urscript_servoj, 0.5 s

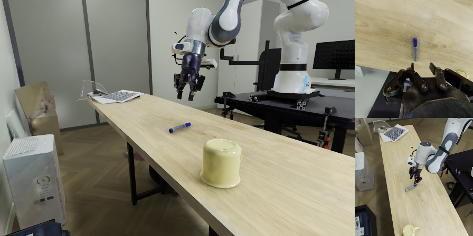R joints -21 27 8 -132 21 173 -47, 562 -133 135, 26 5 -96, -22 98 -1, 56. Camera 1060 501 266, -57 -78 -26, -81 59 0
servoj([-0.3654, 0.4742, 0.1427, -2.2978, 0.3671, 3.0166, -0.8249])
rq_move(95)

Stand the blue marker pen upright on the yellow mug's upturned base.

servoj([-0.4207, 0.5542, 0.1628, -2.2499, 0.3614, 3.0327, -0.8759])
rq_move(96)
